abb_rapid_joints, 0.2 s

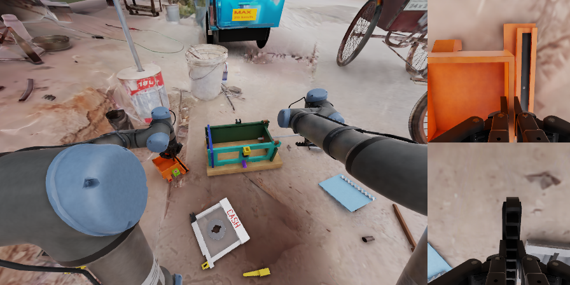R joints -86 -120 -84 -67 74 -87, 677 -470 110, -1 -28 -96, 100 -1 0, 12. L joints -80 -111 -105 -56 93 -36, 570 276 65, -4 4 -100, 70 -71 -6, 7. Camera 94 4 750, 66 6 -75, 6 -100 -3
T_ROB_R: MoveAbsJ [-86.1,-120.4,-84.2,-67.0,74.3,-86.6], vmax, fine, tool0;
T_ROB_R: g_MoveTo 12.4;
T_ROB_L: MoveAbsJ [-80.5,-110.7,-105.1,-56.3,93.0,-36.4], vmax, fine, tool0;
T_ROB_L: g_MoveTo 6.6;

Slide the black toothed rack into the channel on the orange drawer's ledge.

T_ROB_R: MoveAbsJ [-82.1,-114.9,-82.1,-75.8,73.4,-79.2], vmax, fine, tool0;
T_ROB_R: g_MoveTo 0.0;
T_ROB_L: g_MoveTo 0.0;
